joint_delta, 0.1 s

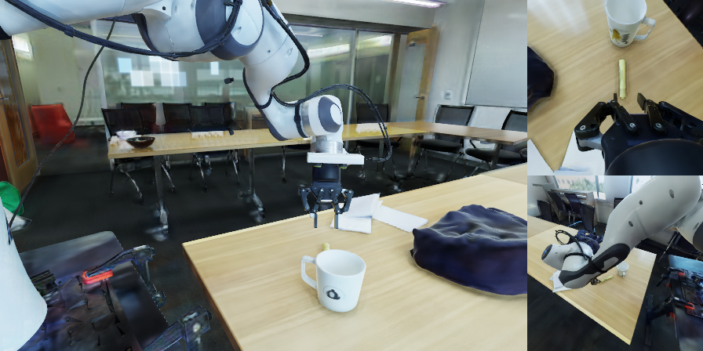R joints 10 73 2 -54 -17 105 -30, 667 68 69, -30 -32 -90, -74 68 0, 50. Camera 85 -397 416, 60 75 -28, 78 -62 0

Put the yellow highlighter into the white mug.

R500515499520499498497500
